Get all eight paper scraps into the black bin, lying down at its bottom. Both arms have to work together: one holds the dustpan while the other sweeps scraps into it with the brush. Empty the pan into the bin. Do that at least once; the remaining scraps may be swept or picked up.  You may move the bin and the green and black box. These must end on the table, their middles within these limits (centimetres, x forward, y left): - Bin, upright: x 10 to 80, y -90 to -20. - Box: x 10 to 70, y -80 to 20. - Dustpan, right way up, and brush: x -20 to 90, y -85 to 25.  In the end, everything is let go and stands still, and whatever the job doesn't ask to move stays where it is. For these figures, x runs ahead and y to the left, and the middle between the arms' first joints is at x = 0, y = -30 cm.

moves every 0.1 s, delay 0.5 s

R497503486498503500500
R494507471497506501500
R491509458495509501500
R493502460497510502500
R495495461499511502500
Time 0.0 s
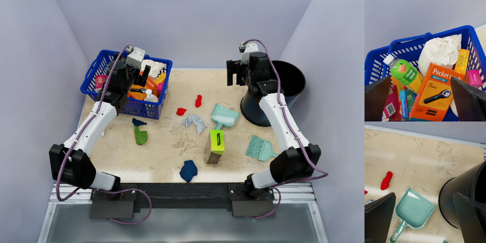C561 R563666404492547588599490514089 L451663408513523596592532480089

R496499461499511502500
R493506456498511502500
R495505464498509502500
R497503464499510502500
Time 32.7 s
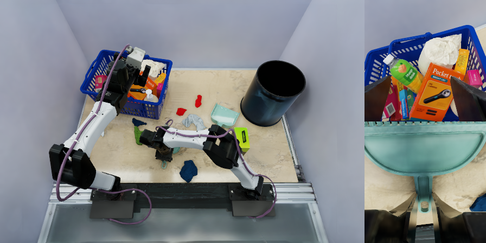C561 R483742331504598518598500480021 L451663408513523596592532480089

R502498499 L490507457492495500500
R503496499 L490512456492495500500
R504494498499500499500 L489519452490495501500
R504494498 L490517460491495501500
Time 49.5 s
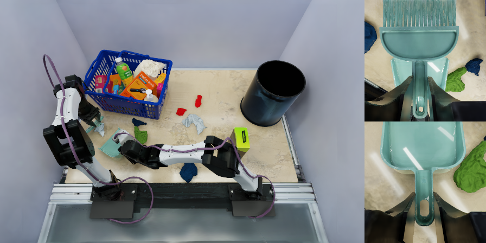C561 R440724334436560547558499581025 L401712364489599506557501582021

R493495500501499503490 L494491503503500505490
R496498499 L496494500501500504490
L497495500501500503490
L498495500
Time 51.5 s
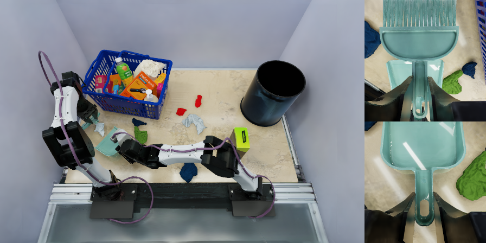C561 R437722334432557546556500583025 L399707366484598510556501583021

R502511500 L512525494502497502490
R502506500 L516516488498497497490
R502503501 L522502483493498490490
R502502501 L529494476488498483490
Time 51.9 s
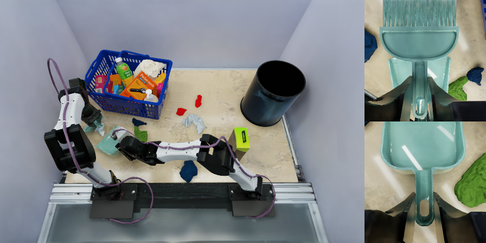C561 R436726339433559546557501582025 L401715364479597513558501582021

R502502501 L532488474485499478490
R502502501 L532484478484499476490
R502502501 L530487479482498475490
R502502501 L528493477481498475490
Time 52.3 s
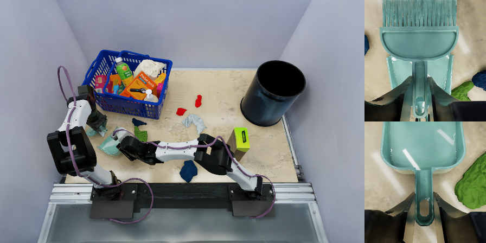C561 R436730339434561545557501582025 L404721363477596514558502582021

R502502501 L523496478483498479490
R502502501 L521496479485499481490
R502501500 L519495482486500483490
L518495485487500484490
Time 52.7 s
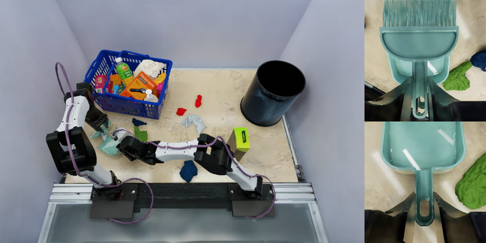C561 R436730339434561544556501583025 L410716359491599506559501581021

L516496486488499484490
R501501500 L515497486489499486490
L515496487489499484490
L515495490488499483490
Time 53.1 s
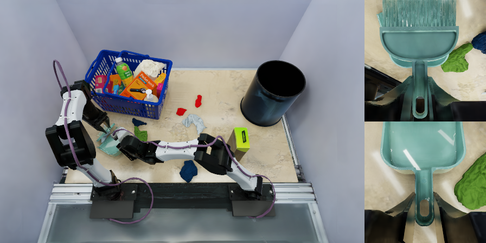C561 R436730339434561544556501583025 L415713356506600495558501582021

L514496492489498484490
L512499492491498487490
L511500491493498490490
L510500491494499492490
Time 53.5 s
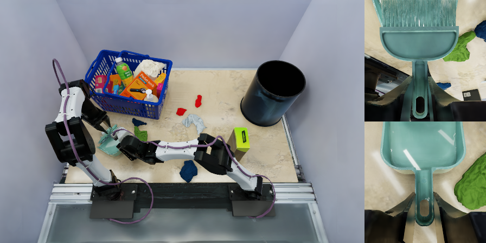C561 R436730339434561544556501583025 L417711355514598489558501581021

L509500493494499493490
L508501493495499493490
L507501494495499494490
L505501496497499496490
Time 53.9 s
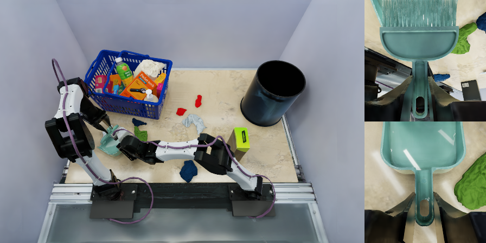C561 R436730339434561544556501583025 L418710354522596484558501582021

L503501497498499498490
L501501498
hold
hold
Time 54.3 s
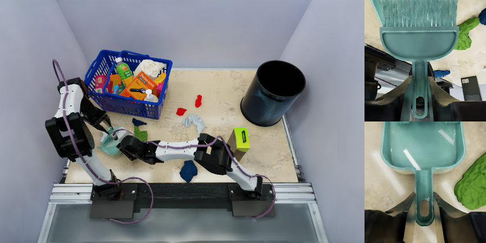C561 R436730339434561544556501583025 L420710353526595481558501582021

hold
L500502499
hold
hold
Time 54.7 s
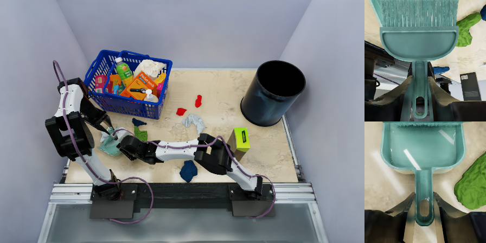C561 R436730339434561544556500583025 L420710353529594480557500582021

hold
hold
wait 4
L501490503500496503490
L504479505501491506490
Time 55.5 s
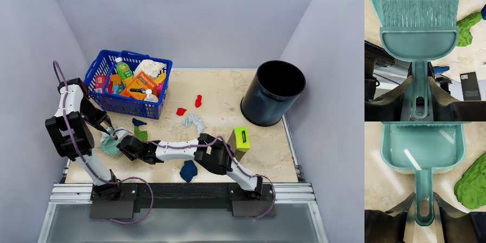C561 R436730339434561544556500583025 L421710352529593479557501582021

R501501500 L499473513503488509490
R502501500 L492469520507487512490
R504501500 L484473525509489514490
R506501500 L481480524509491514490
R507501500 L480486521508493512490
R507501499 L483489516507495510490
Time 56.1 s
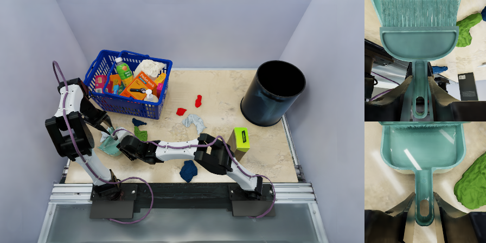C561 R436730339434561544556500583025 L421709353529593479553503585021

R507501498 L485493516506496508490
R508500498 L485496516506497508490
R509499499 L484498518506497507490
R510498499 L483498518506498507490
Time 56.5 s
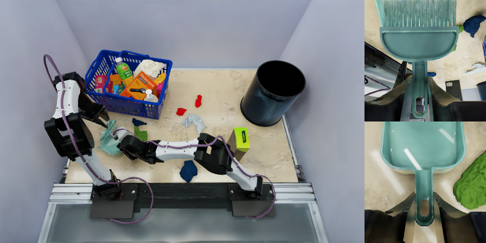C561 R437730340435562544556500583026 L417704359522597487544503590021

R509496499 L484498518506498507490
R508494499 L484497518506498507490
R507492499 L485497517507498507490
R506491498 L486496516506498506490
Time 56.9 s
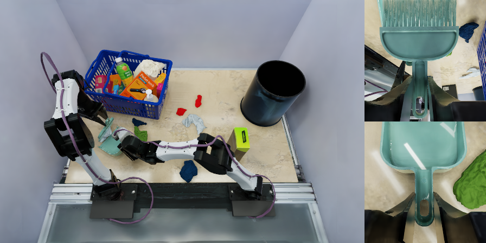C561 R437731340435562544556500583026 L416703360518598489541503591021

R505490498 L488495514506498505490
R503489498 L490495513506499505490
R503489498 L491494512506499505490
R503489498 L491494511505499505490
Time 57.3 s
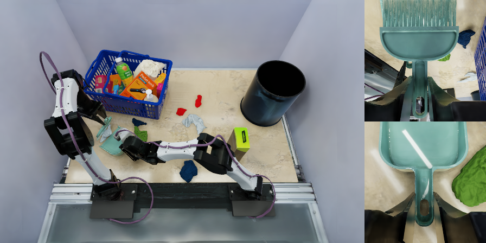C561 R439733340436563544556500583026 L413705363516598489540503592021

R501489499 L492494511505499504490
R498489499 L493494509505499504490
R495489500501499503490 L495497506503500503490
R495490500501500503490 L497499503
